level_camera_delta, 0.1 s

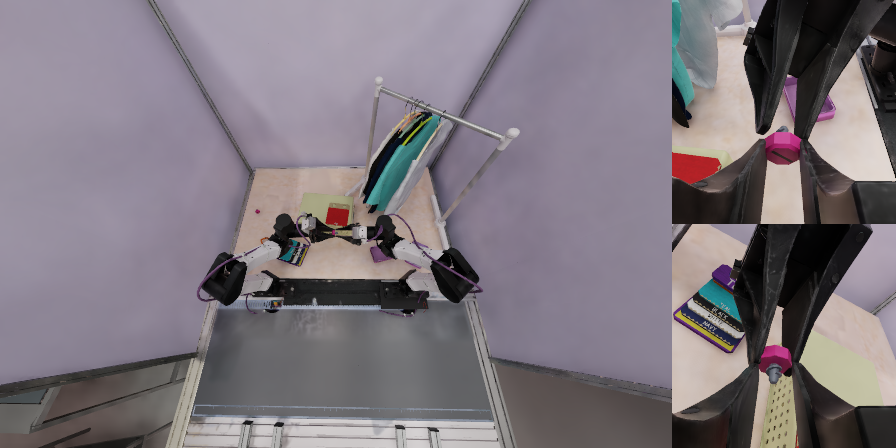R -12 753 360, -100 0 0, 0 -51 86, 25. L -40 757 364, 100 -2 1, 2 7 -100, 23. Camera 962, -3 88 47, 100 3 0

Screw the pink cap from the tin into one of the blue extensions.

R505501499499499500501 L497499498501501500477
